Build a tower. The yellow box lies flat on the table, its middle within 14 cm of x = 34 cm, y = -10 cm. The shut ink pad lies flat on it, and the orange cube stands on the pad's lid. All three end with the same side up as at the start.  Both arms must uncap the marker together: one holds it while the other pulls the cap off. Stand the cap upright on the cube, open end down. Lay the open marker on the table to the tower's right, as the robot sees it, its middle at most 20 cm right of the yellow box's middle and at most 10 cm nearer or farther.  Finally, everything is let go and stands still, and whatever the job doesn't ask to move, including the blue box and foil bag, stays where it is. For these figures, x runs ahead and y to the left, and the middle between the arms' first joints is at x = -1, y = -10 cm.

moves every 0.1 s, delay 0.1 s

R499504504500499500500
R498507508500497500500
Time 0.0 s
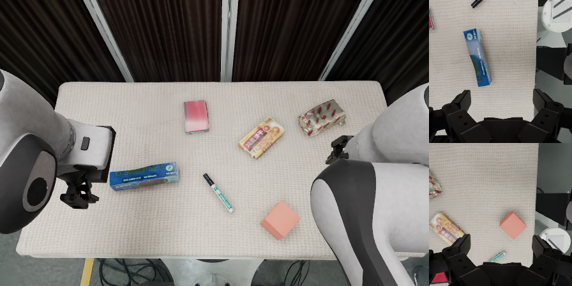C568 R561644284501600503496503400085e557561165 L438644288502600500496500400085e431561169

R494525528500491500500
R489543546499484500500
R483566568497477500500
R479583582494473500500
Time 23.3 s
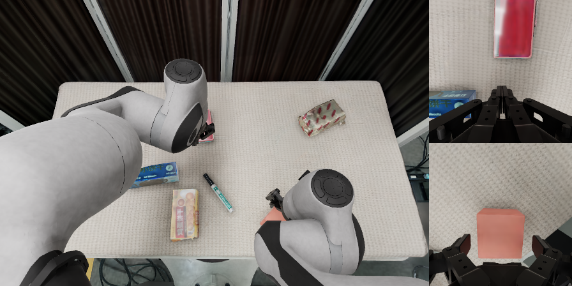C568 R548698275500600500570500429085e555553194 L484691329499600499599501513001e449561239

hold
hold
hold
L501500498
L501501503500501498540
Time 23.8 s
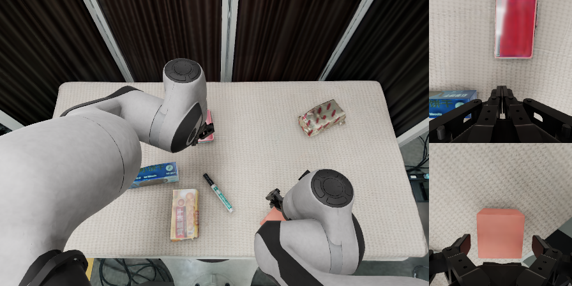C568 R548698275500600500570500429085e555553194 L484691329499600499599501514001e448561239

L501503508500501497540
L502518528500502492540
L503533547501502488540
L502552562502503486540
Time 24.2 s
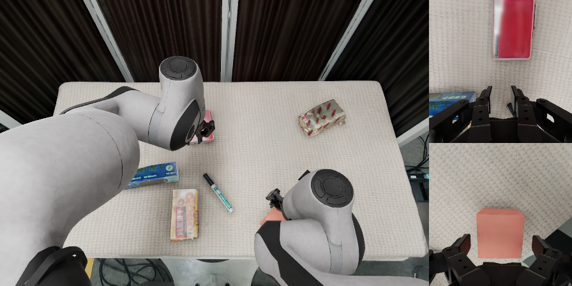C568 R548698275500600500570500429085e555553194 L484693335507600499599493512044e448565246

L502568570502503485540
L503570560501502488535
L506564548501501491522
L509547531501501495510
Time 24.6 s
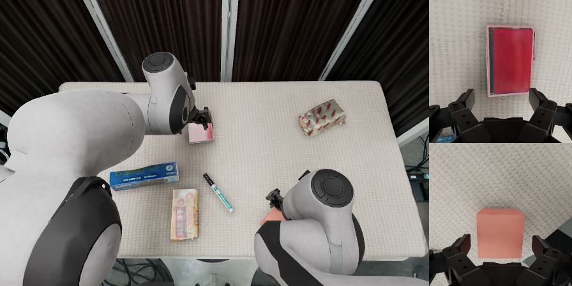C568 R548698275500600500570500429085e555553194 L482711349518598498598482510084e449575259

L511530519502501497500
L510517511502501498500
L508510507503500498500
L506508506503500498500
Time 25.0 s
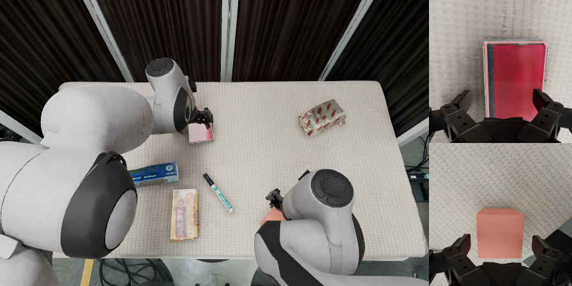C568 R548698275500600500570500429085e555553194 L483716352519598498598481510085e449581265

L505508506
L505509505
L505509505
L505509505
L505509505
L505509505
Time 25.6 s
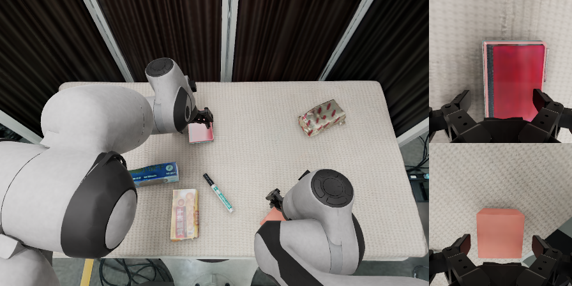C568 R548698275500600500570500429085e555553194 L484717352520598499598480510085e449581266

L504509504
L502508503
L501505501
L500504501
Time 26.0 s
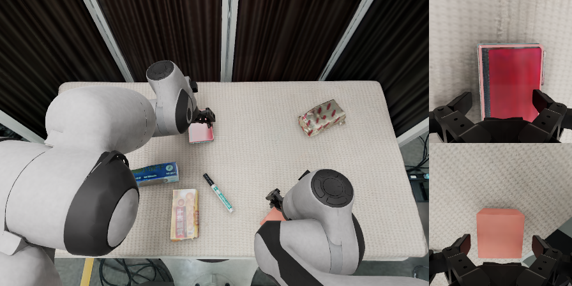C568 R548698275500600500570500429085e555553194 L485718353521598501597479509085e450582266

L499502500
L498502500
L498502500
L498502500
L498502500
L498502500
L498502500
L499501500
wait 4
L498495496
L498489492
L498486492
L498483492
L498486492
L498490492
L498491492
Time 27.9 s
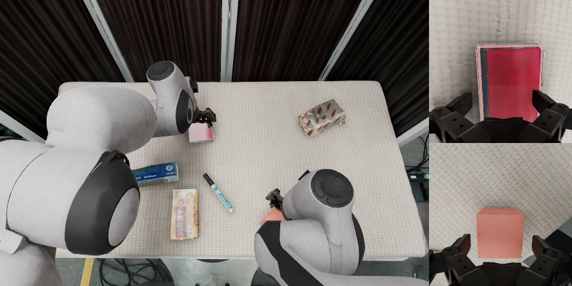C568 R548698275500600500570500429085e555553194 L485718353521598501597479509085e450582266

L498493492
L498493492
L498493492
L498493492
L498493492
L498493492
L498493491
L498493492
L498495492
L499498494
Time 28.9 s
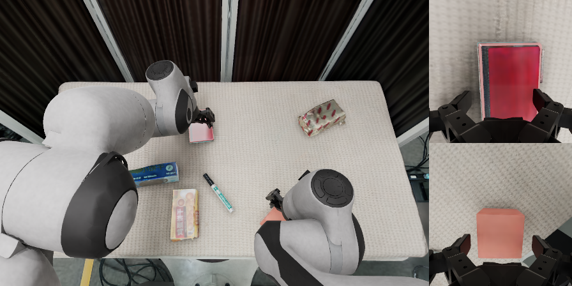C568 R548698275500600500570500429085e555553194 L485716352521598501597479509085e449581265

L499500496
hold
hold
L501500502
